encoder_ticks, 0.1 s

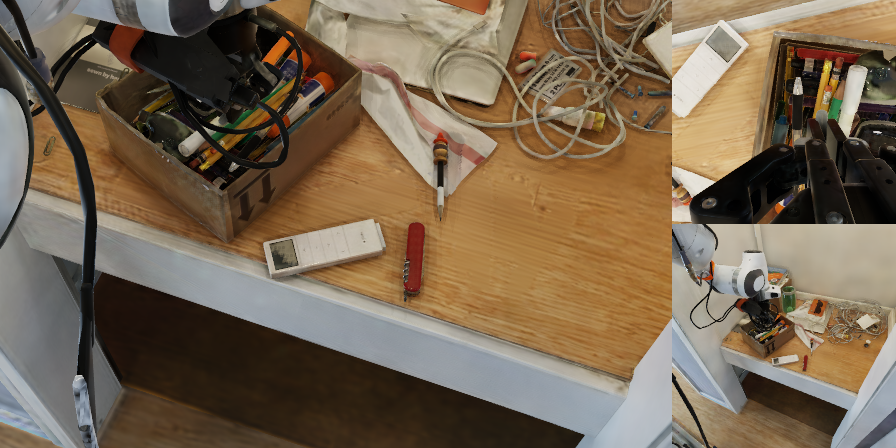R joints 9 20 -1 -117 0 135 17, 585 83 153, -3 0 -100, 13 99 -1, 9. Camera 85 -266 930, 46 21 -86, 41 -91 0
2154,2280,2032,721,2045,3587,2239,9

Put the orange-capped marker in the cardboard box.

2161,2305,2033,690,2045,3656,2262,0
